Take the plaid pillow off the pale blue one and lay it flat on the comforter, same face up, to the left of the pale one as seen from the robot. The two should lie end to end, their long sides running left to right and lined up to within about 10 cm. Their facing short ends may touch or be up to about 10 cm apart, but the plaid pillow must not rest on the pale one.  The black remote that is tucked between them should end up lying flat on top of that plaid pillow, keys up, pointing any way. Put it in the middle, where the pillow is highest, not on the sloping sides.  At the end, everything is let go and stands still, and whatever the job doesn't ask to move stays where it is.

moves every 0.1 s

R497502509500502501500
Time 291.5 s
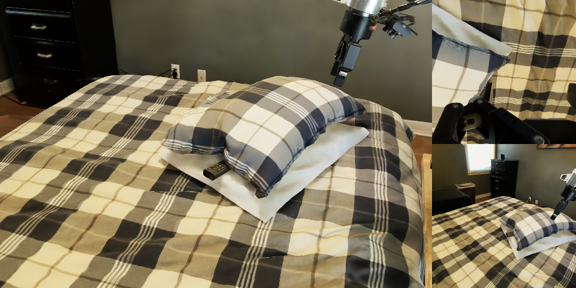C528 R573589496475597495484491402088e700501461

R495504519501504502500
R491507533501506503500
R489510544502508504500
R488512551502509504500
R490511543502506503500
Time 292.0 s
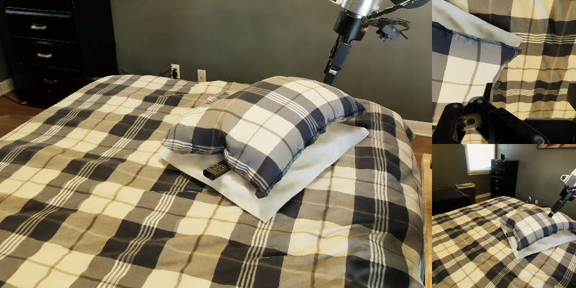C528 R570591505470595497477490403088e697499462

R490510544503506503500
R488508547503506503500
R486507552503507504500
R488506545503505503500
R487507546503505503500
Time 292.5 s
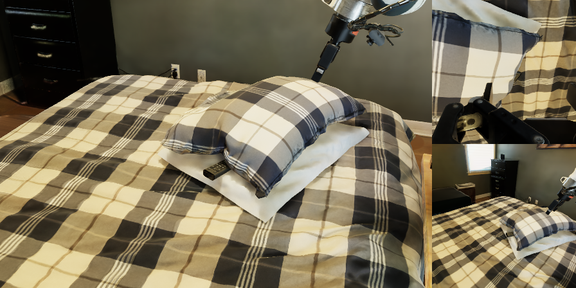C528 R567595521465594502467490406088e687495466

R485507548503506503500
R484508552502507504500
R486507545502506503500
R486508546502506503500
R485508547502506504500
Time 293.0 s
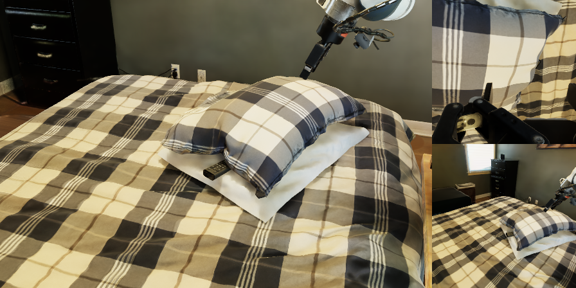C528 R563599535461592508459490409088e677493471

R484508551502507504500
R486507544502505504500
R484508544502505504500
R482508545502506504500
R481509550502507504500
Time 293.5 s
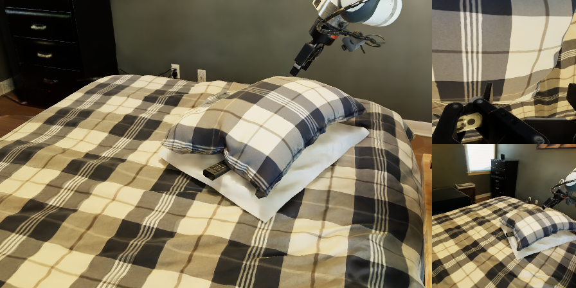C528 R559602550457589513451488414088e667493477

R483508543502505503500
R483510545503505503500
R482510546503506504500
R482512550504507504500
R484510544503505503500
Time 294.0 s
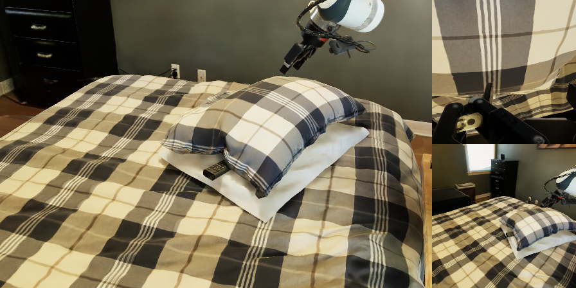C528 R555606563454587517444486418088e655494481

R484512545504506503500
R483513547504506504500
R483515550504507504500
R485514545504505503500
R486516540503503501500
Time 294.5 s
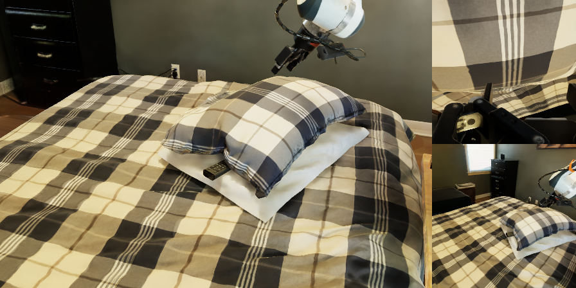C528 R551612578452584524437485424088e640498486

R487516534503502501500
R488515528
R490513524
R491511521
R492508518
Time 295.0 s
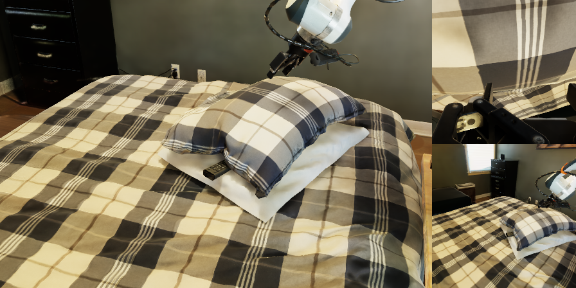C528 R549618585452584526435486426088e632502490

R492506516
R492504514
R492504513
R493504513
R493503511
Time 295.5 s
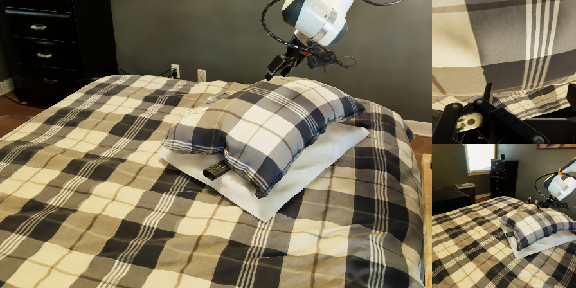C528 R548620588453584527434487426088e629504492

R494501509
R494499507
R494498505
R495497505
R496497504
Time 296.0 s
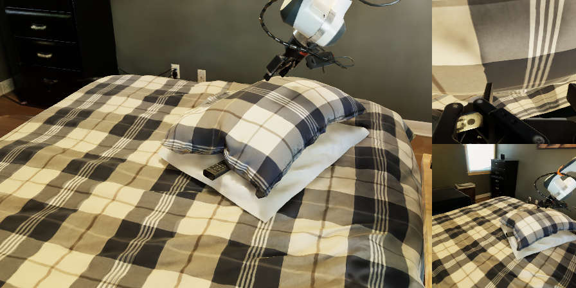C528 R547621590452584527435487425088e628505493

R498498503
hold
hold
hold
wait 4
R499504500
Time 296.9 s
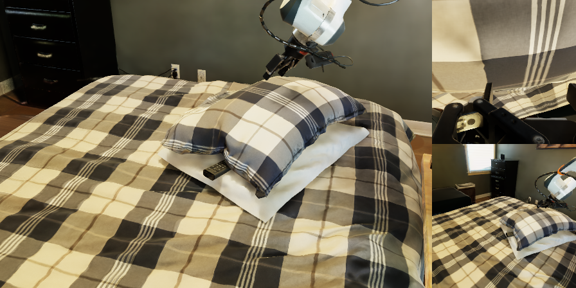C528 R546620590451583526436486424088e627506494

R498508501
R497522501
R496533503
R497539505
R498538507
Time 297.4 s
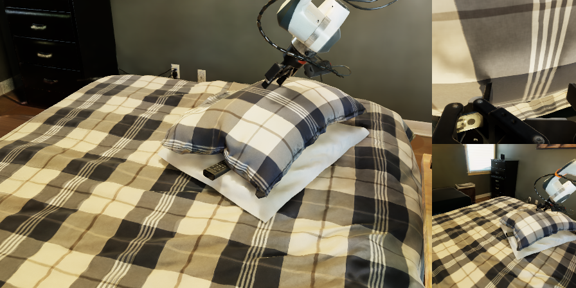C528 R546629589450583524437484424088e624509496

R499532508
R499525507502502499500
R499515507503502499500
R500511506503501499500
R500509505
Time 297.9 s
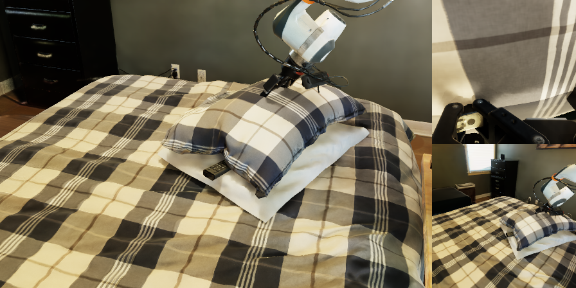C528 R545637590450583525436484425088e620513500

R501511504
R502514503
R503516503
R503518503
R503519502
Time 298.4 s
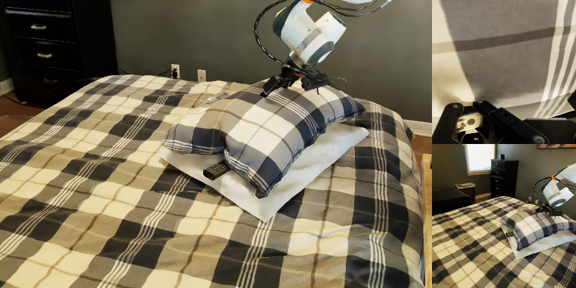C528 R544638590449582526436484424088e620514501

R504518502500501498460
R504518502500501497460
R504518501500501497460
R501519497499500497460
R499519494498500498460
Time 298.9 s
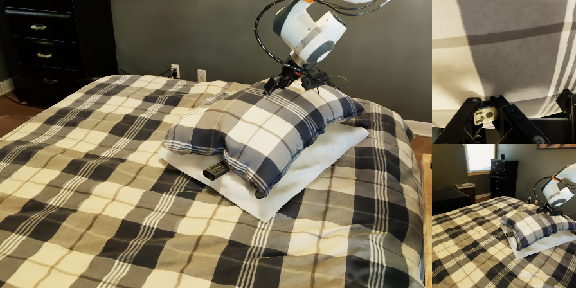C528 R545637592449582528436486425061e620514501

R501521494498500498460
R501521494498500497460
R501521494498500497460
R501521494498500497490
R501521494498500497490
R501521494498500497490
R501521494498500497490
R501521494498500497490
R501521494498500497490
R501521494498500497490
R501521494498500497490
R501521494498500497490
R501521494498500497490
R501521494498500497490
R501521494498500497490
R501516494498500497490
R501510494498500497490
R501488494498500497490
R501466493498500497490
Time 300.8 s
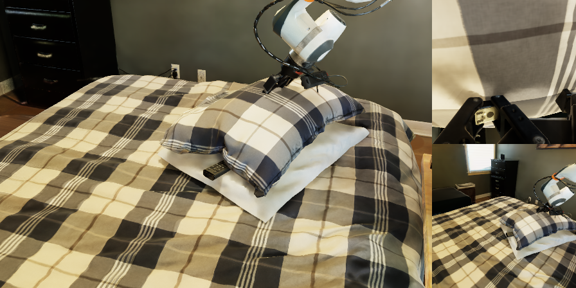C528 R544636593450582527436486424060e621513500

R503444492498500498490
R504422492
R505428490
R506445488498502503490
R508467487498502502490
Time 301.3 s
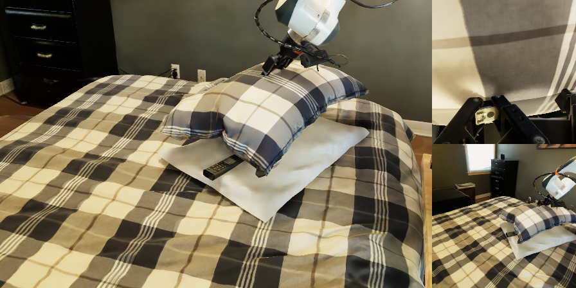C528 R543620593451583527436487424059e626507495

R508482488
R506488491
R504487492
R502485494
R501486496
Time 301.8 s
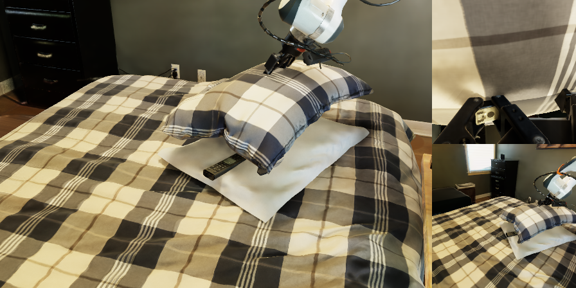C528 R545618591452584526436486425059e628505493

R501490498
R502495500
hold
R500503502
R499503502
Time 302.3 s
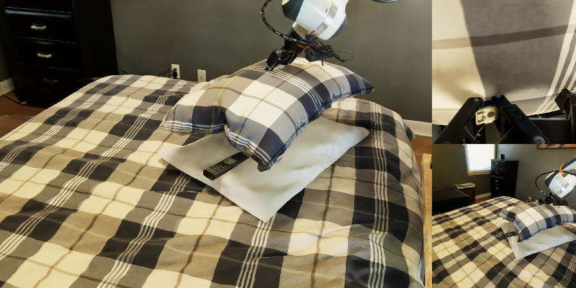C528 R546615590451583526435486425059e630504492

R498503502
R498502503
R498502503
R489503491
R479503479
R480503481
R477503474
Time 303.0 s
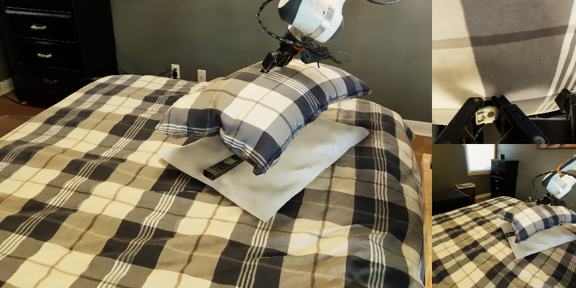C528 R542616586451583526436486425059e629504491

R477503471
R475503468
R479502473501501501490
R478502471
R478502470
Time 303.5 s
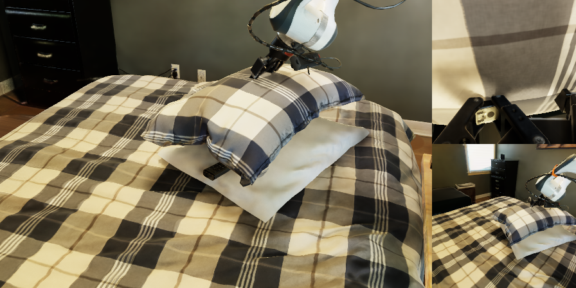C528 R531616573450583526436485424059e627504487

R476502467
R479502473501502501490
R478503472
R477503471
R475503469
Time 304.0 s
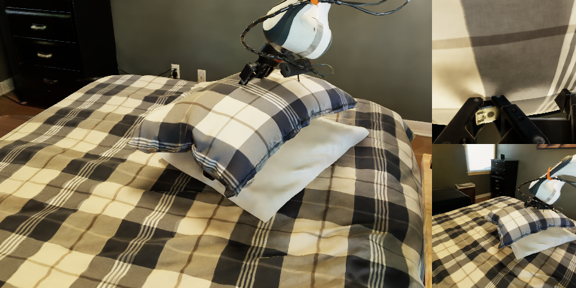C528 R522616560450582526436484425059e625504482

R480503475
R479503474502502501490
R479503475502502501490
R476503472502502501490
R480503477
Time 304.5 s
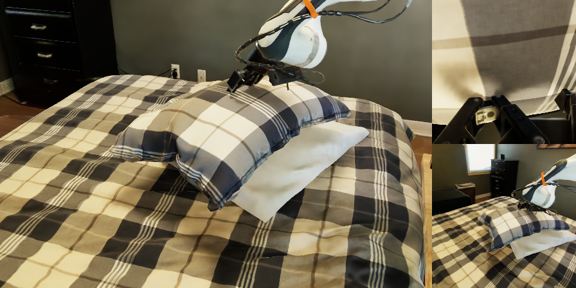C528 R513617547449582526436484425059e621505477

R477503476
R475502476503502500490
R471502474503502501490
R474501479503502501490
R471501479503502501490
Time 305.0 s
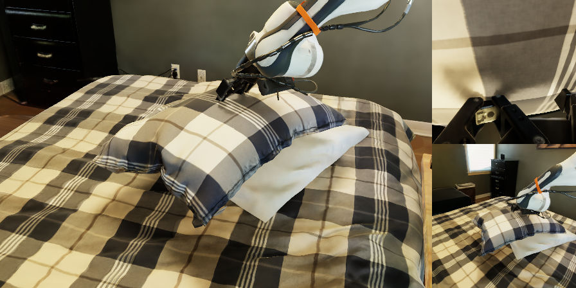C528 R505618534449582527435484426059e618507469

R469500479503502501490
R466500477503501501490
R470501481
R469502479
R469502478502501501490
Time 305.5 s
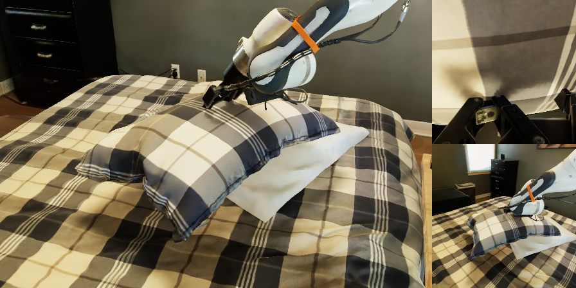C528 R496618522448581528435484426059e614511460

R466501474
R470501479
R468501477
R467501477
R465501475502501500490
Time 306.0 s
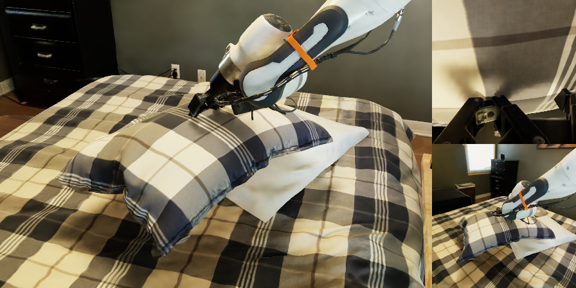C528 R487619510447580528435483426058e611516451

R469500480
R468501478503501501490
R467502477503501500490
R464502473503501500490
R468501478
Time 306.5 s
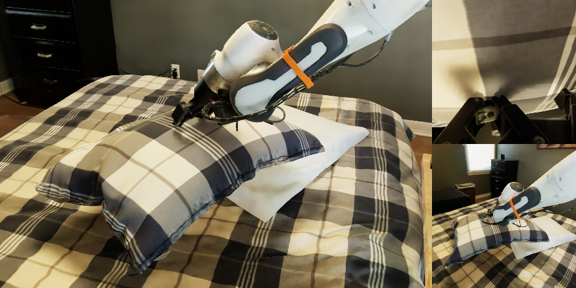C528 R478619498447580529434483427058e608523443

R467502477503501501490
R466503477503501501490
R464503474503501501490
R468503479
R467505477
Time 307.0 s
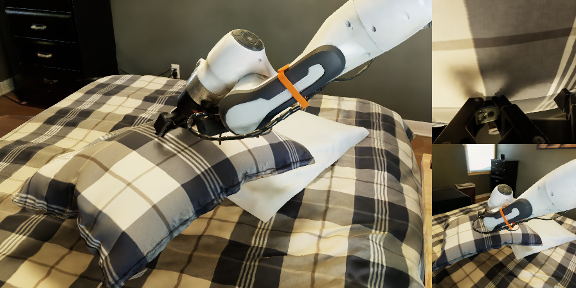C528 R469620487446579529434482427058e605529436

R466506476
R464507473
R468506478
R467509477
R467512476503501500490
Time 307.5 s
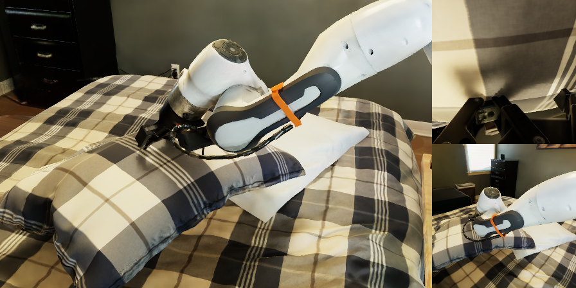C528 R459622474446579530434482427058e602539432

R464514473503501500490
R468513478
R468517478
R467521478
R465524477
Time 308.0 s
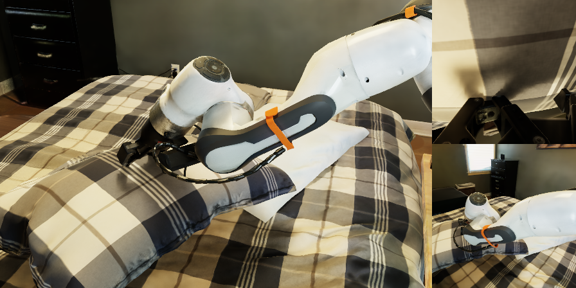C528 R451627462446578530433482428058e598549430

R469521482
R470528484
R472534485
R472540485
R477534489
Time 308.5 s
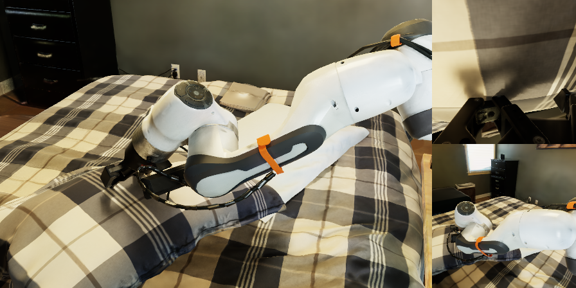C528 R443636453446578531433482428058e594562432

R481538493
R485538497
R488536500
R491534502
R493530503
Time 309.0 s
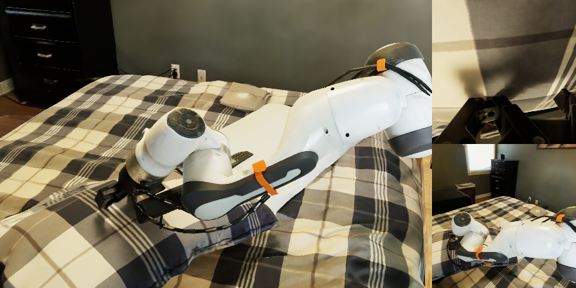C528 R440647451445577532433482428058e590573437

R494526504
R495519504
R496516504
R497515505
R498516505
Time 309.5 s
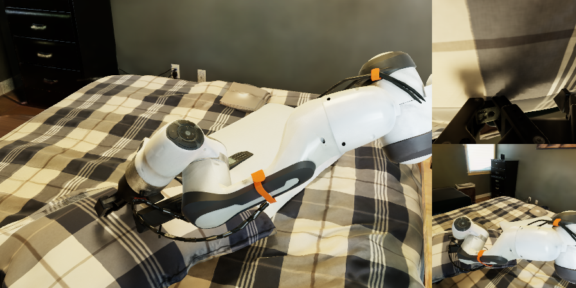C528 R439652450445577532433482428058e589578439

R499515505
R499517506
R500520506e495512517
R501519507501499497490
R501518508500500497490
